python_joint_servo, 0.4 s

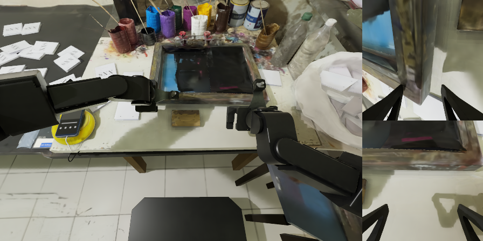R joints -20 35 58 -117 -22 -63 65, 498 -179 80, 64 -1 -77, -1 -100 0, 97. L joints 57 -34 -87 91 24 -17 -60, 590 138 47, 50 -1 -87, -87 0 -50, 55. Torso joints 78. Base. Camera 219 26 527, 50 0 -86, -1 -100 0
right.servo_j([-0.349, 0.603, 1.015, -2.044, -0.390, -1.091, 1.128])
right.gripper.move(0.097)
left.servo_j([0.996, -0.601, -1.519, 1.582, 0.410, -0.305, -1.049])
left.gripper.move(0.055)
torso.move(0.078)
base.move(0.000, 0.000, 0.000)

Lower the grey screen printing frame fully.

right.gripper.move(0.100)
left.servo_j([0.962, -0.590, -1.535, 1.555, 0.392, -0.289, -1.033])
